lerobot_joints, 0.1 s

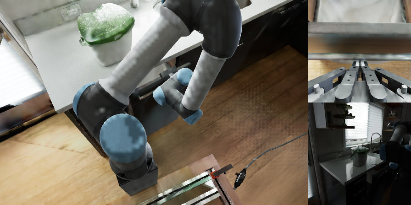R joints -253 -27 129 -197 -63 -79, 360 -322 -85, 46 6 -89, 14 -99 0, 1. Camera -204 0 849, 47 -20 -86, -41 -91 -1
{"j1.pos": -252.6, "j2.pos": -27.0, "j3.pos": 129.0, "j4.pos": -197.0, "j5.pos": -63.0, "j6.pos": -79.2, "grip.pos": 1}

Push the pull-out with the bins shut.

{"j1.pos": -248.9, "j2.pos": -26.6, "j3.pos": 127.0, "j4.pos": -197.1, "j5.pos": -63.1, "j6.pos": -75.3, "grip.pos": 0}
